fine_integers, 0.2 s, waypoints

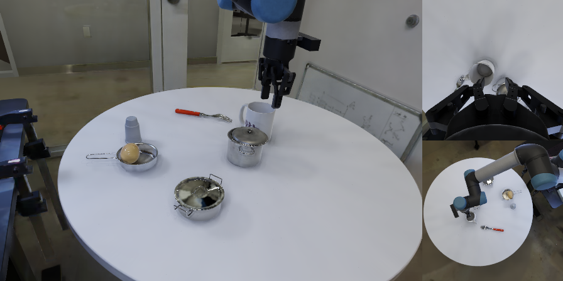R 773 -17 144, 1 0 -100, -5 -100 0, 51. Camera 345 -600 428, 35 78 -52, 92 -38 6
77346,-1673,14379,-31364,850,-139,5126

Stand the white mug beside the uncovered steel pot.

77493,-1187,13653,-31345,898,-12,5114
